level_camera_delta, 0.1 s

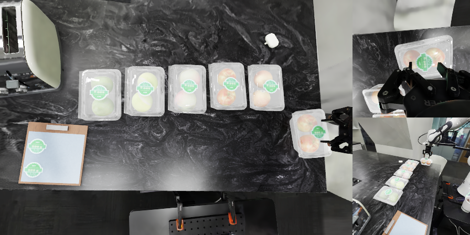R 577 591 36, 4 100 3, -12 4 -99, 68. Camera 700, 11 99 13, 99 -11 0

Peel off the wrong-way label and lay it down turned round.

R499505505500486503501
